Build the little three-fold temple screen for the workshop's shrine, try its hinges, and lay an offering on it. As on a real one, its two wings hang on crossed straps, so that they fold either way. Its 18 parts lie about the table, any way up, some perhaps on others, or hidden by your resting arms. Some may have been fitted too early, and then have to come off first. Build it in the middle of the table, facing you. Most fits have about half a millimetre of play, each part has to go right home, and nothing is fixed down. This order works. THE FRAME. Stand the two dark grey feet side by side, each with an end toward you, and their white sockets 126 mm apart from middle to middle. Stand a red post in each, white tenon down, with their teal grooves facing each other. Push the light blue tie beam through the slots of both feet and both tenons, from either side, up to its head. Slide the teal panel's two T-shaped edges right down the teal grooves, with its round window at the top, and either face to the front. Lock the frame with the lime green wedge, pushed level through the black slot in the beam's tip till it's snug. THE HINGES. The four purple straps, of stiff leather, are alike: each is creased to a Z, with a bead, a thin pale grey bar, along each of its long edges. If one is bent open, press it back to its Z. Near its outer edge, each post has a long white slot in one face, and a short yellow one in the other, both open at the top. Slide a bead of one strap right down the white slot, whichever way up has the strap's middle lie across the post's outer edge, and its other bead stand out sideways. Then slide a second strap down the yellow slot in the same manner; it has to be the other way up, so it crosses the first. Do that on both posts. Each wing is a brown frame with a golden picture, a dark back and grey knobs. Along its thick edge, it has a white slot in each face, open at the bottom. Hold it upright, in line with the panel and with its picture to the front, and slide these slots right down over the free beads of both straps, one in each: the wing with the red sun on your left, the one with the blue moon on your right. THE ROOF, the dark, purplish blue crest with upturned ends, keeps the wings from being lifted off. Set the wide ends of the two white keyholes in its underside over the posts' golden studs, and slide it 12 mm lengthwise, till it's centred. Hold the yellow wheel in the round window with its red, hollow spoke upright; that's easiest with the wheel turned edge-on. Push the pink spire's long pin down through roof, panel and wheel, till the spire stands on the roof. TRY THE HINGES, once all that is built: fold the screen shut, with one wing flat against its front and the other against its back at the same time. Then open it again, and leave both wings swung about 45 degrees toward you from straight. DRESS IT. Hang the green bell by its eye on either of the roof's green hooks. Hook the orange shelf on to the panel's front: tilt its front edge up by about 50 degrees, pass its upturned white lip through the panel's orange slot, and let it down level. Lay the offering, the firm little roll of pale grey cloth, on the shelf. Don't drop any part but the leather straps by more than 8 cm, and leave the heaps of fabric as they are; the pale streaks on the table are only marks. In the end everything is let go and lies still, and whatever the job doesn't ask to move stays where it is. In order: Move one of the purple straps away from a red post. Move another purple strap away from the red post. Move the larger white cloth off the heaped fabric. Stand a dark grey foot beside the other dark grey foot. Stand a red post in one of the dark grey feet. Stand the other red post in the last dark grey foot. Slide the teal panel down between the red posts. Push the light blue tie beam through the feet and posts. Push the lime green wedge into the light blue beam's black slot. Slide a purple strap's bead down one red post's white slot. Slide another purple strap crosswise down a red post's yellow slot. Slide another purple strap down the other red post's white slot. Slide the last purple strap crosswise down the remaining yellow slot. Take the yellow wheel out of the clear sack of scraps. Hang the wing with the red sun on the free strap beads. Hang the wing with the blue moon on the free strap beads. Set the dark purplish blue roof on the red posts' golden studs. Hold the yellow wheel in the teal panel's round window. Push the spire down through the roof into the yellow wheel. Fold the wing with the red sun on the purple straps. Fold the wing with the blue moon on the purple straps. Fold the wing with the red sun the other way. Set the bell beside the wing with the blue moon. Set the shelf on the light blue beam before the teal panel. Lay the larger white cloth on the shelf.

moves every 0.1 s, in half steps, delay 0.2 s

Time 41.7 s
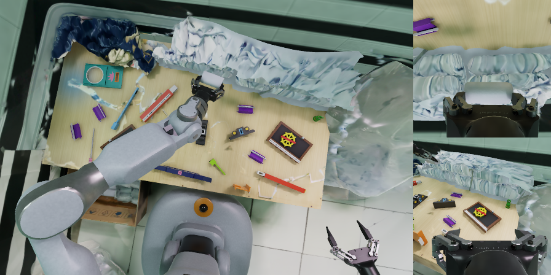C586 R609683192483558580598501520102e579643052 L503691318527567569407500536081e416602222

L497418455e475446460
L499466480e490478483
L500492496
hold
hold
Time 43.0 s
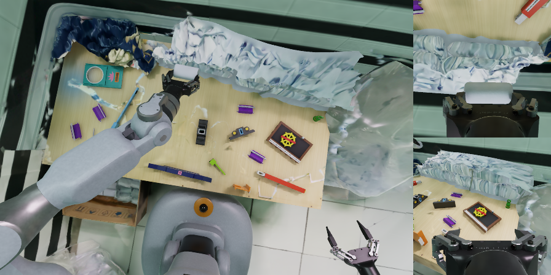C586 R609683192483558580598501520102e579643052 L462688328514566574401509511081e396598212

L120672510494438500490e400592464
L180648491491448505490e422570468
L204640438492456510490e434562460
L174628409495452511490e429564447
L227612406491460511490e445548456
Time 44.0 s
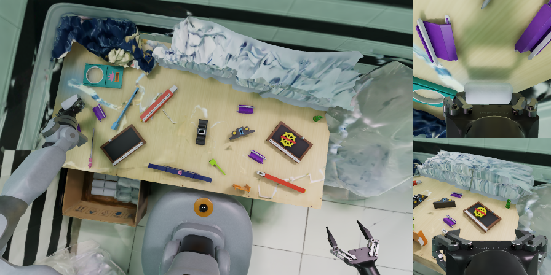C586 R609683192483558580598501520102e579643052 L338741307460571558416497446081e365624197

L503498503
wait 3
L502500501503500503490
L500502500504498506490
L502514496
L501516498
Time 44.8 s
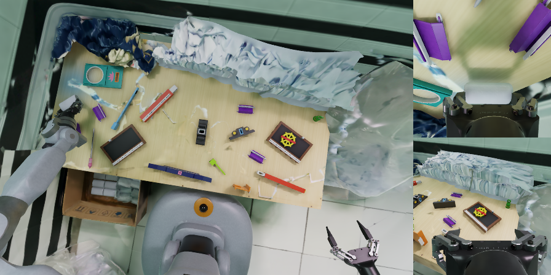C586 R609683192483558580598501520102e579643052 L339740308459569560416497446081e365625197

L498510499
L497506501
L497506501
L497510501
L497508501
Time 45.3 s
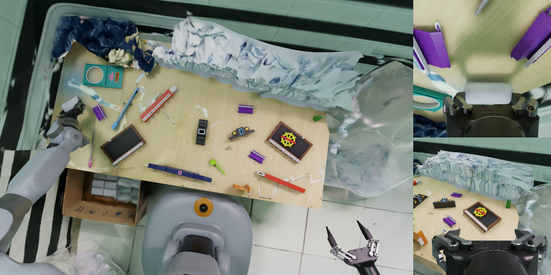C586 R609683192483558580598501520102e579643052 L340743308459569559416497446081e366627199

L497504501
L497502501
L497502501
L497504501
hold
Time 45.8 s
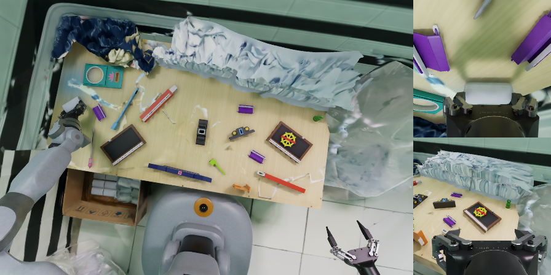C586 R609683192483558580598501520102e579643052 L340745308459569559416497446081e367627199

hold
hold
hold
L500500500500500500521
L500500500500500500521
L501498498500500500517
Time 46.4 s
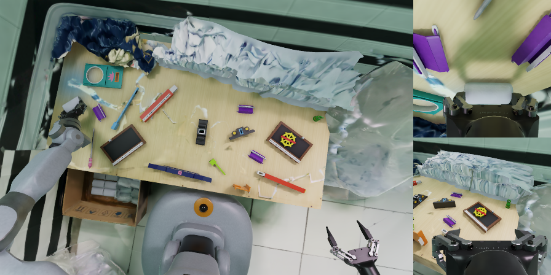C586 R609683192483558580598501520102e579643052 L339745308459569559416497445083e367627199

L501498498500500500506
L515474478
L526452459
L524468473
L516492493
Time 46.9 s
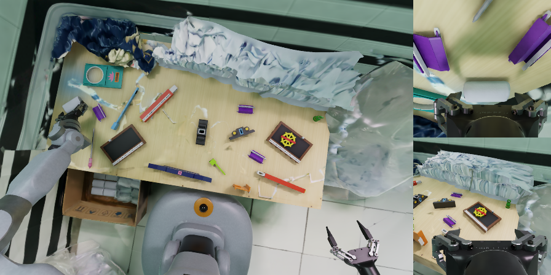C586 R609683192483558580598501520102e579643052 L341740304458569559417496445101e365626197

hold
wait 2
R499500502e504500502
R498504510500496500500e514498508
R498508521500492500500e529496518
R499514530499488502500e543492528
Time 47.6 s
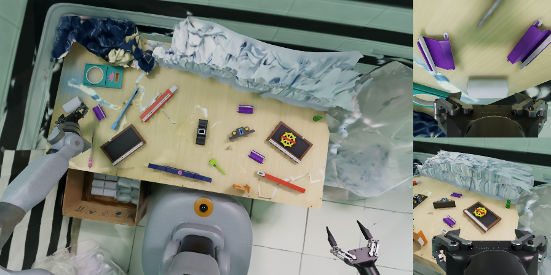C586 R609683193483558580598500521102e581642053 L343739303459569559416497445101e363623194

R496518537499484502500e554490537
R494524547497482501500e563488547
R491530555497480503500e572486562
R486536561497476503500e576484572
R482542566495474502500e579482586
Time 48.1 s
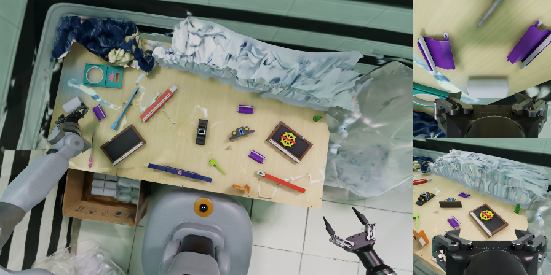C586 R607688204470558576594502535102e595640064 L343739303459569560416497446101e363623194

R476548570494470500500e579480599
R472554573493468497500e575478613
R468560573491468496500e568478625
R461564575489466495500e561478637
R457568573490464494500e551478646
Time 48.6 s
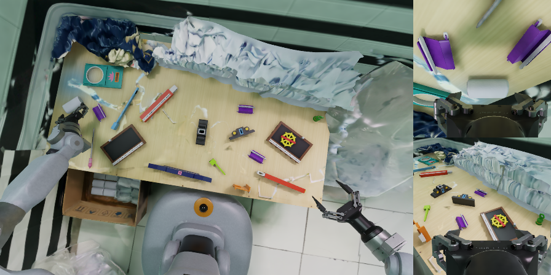C586 R600699222452561563580503559102e613635090 L343739303459569560416497445101e363623194

R455570573489464491500e537478653
R451574568487462488500e522480658
R446570569490460487500e507478663
R448564565492460484500e491476660
R448560563492460482500e475480656
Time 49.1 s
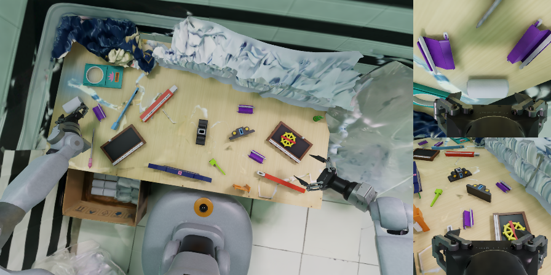C586 R586716241439570537555504583102e620630129 L343739303459569560416497445101e363623194

R445558560493460480500e462482653
R444554557495460481500e449486648
R444548553495460481500e437488639
R447542552496462479500e426490628
R447536552498462478500e421492615
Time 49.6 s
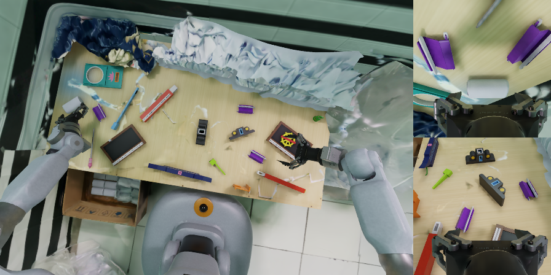C586 R571729257442581511522502598102e611625166 L343739303459569560416497445101e363623194

R446528547500462478500e417494602
R447522545501466481500e416496589
R450516542500468483500e417498576
R453512537502470484500e422500565
R455506536503474486500e429498551
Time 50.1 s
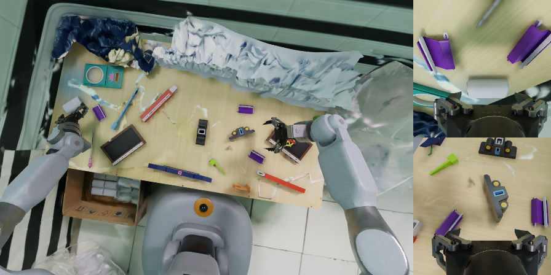C586 R556735269456590494489501599102e591623192 L343739303459569560416497445101e363623194

R462504530503478488500e438500542
R469502524502484490500e450500532
R479502515501488492500e464500520
R488500508502492496500e480500511
R498502504e492500503
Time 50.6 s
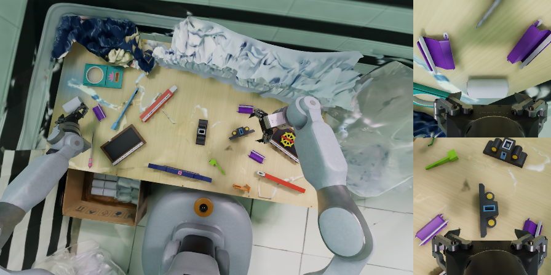C586 R546735276466594490471500596102e577623202 L343739303459569560416497445101e363623194

hold
hold
hold
hold
R497506497498500499460
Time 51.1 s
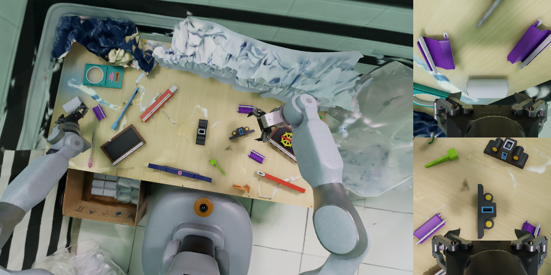C586 R546735276467594489470500595102e575623203 L343739303459569560416497445101e363623194

R493514495498500499460
R495512496498500499460
R499504497500500500478
R498508499501500498489
R494516498
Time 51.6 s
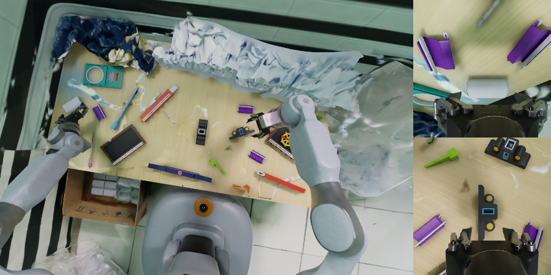C586 R545737276467594489469501595053e574624204 L343739303459569560416497445101e363623194

R493520495
R494520493
R497516497
R499510497
R498508499
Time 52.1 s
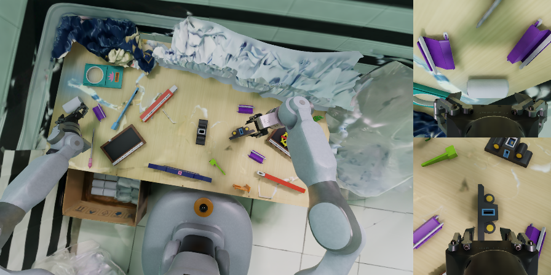C586 R544741275468594489469501595049e574626204 L343739303459569560416497445101e363623194

R498508499
R498512499
R498512499
R498510499
R500504500500500500460
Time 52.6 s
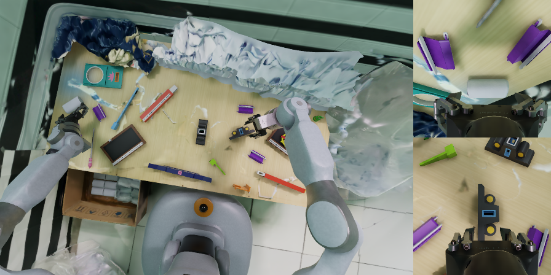C586 R543743275468594489469501595049e573627205 L343739303459569560416497445101e363623194

R503502499500500500460
R502500501500500500463
R502500501500500500467
R503500499500500500467
R503500499500500500467
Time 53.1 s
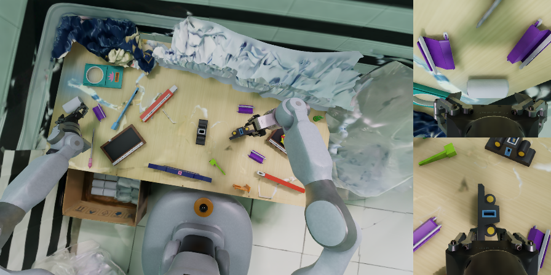C586 R543744275468594489469501595035e573626204 L343739303459569560416497445101e363623194

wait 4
R500480500e503486497
R500440500e512460492
R498426504e513452488
R495450511e507470494
R494484504
R496498498
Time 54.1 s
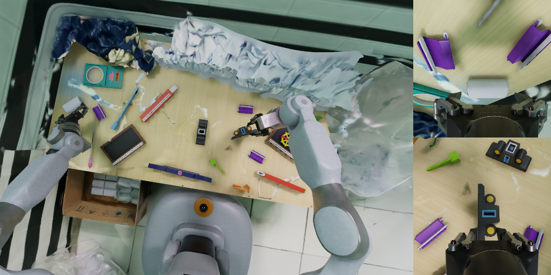C586 R543734275468594489469501595035e575622203 L343739303459569560416497445101e363623194

R496498500
hold
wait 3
R503498503503500499490e503496499
R515494506508496497490e509484493
R530486512515492491490e519470486
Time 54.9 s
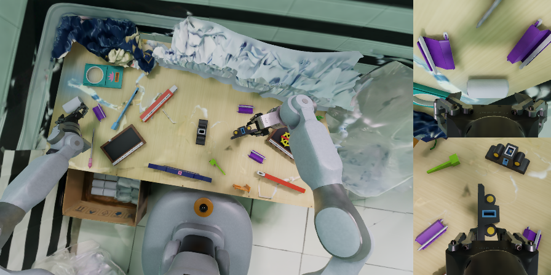C586 R543734275468594489469501595035e576619202 L343739303459569560416497445101e363623194

R543478515522490488490e527456476
R542466519529484488490e533444466
R540456514533478488490e539436458
R526444511536474491490e541430448
R509432504539470494490e542428439
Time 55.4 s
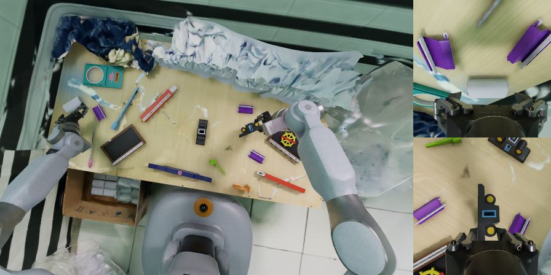C586 R553728281479597508457483589035e582609196 L343739303459569560416497445101e363623194

R488424493540464497490e543430431
R462418478540460501490e544434425
R433414462540456508490e541440420
R415412444537454511490e540448417
R399412424533454514490e536458417
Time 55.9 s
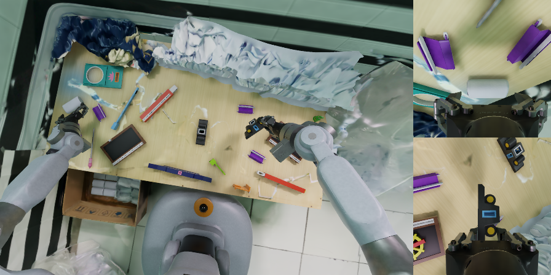C586 R548708280473589537431455557035e592594179 L343739303459569560416497445101e363623194

R387414411532452517490e532466420
R387420402527454518490e528474427
R397430402521460517490e524482436
R411442410517466516490e519488447
R435458426513474512490e514492460
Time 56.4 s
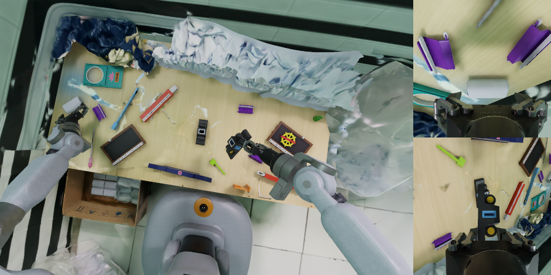C586 R522687259445572542424435511035e600585162 L343739303459569560416497445101e363623194

R461474454506486507490e507496477
R484488481501494503490e504498491
R494496493
R496498498
R497496501
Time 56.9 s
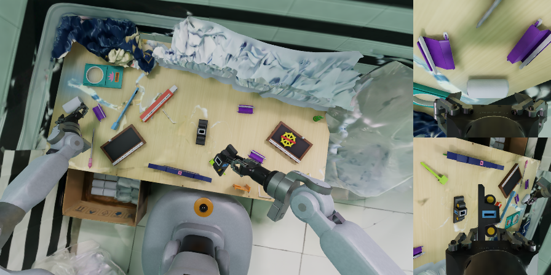C586 R513682249437567539427432499035e602584155 L343739303459569560416497445101e363623194

R498496499
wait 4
L504496500e500496500
L514488503500496496500e504490502
L529474508500492489500e507478505
L547458513501492487500e510466506
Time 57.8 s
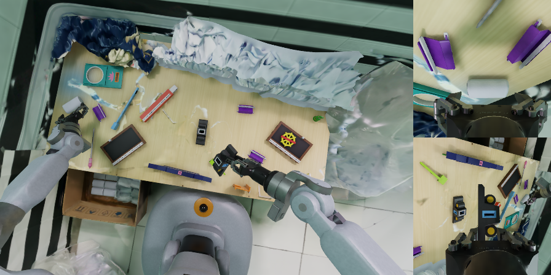C586 R513681249436567539427431498035e602584155 L344739303459570559417498444101e363621194

L560446512500490483500e513454505
L571436505498486480500e516444502
L577424501498486480500e518436499
L583414493496486477500e520428493
L584410478493484475500e519420484
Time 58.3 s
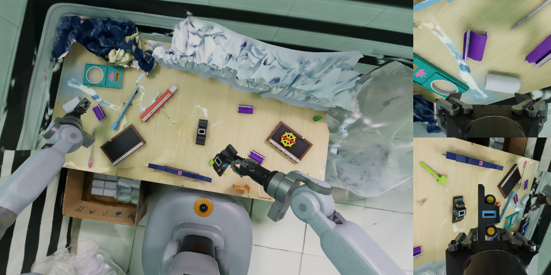C586 R513681249436567539427431498035e602584155 L359725304464577553426510434101e367610194

L585402467493484475500e521416474
L585400455493486475500e521414463
L581402440491486475500e521414454
L576404430488484476500e520418446
L570406423488484476500e519424438
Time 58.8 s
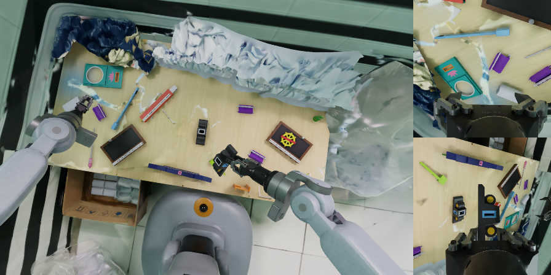C586 R513681249436567539427431498035e602584155 L382702292477589540442521421101e372590187

L570410418490486477500e517430431
L563418415489488478500e516438429
L557426418489490478500e514448428
L550434425491490479500e513456432
L542444433494492483500e512466438
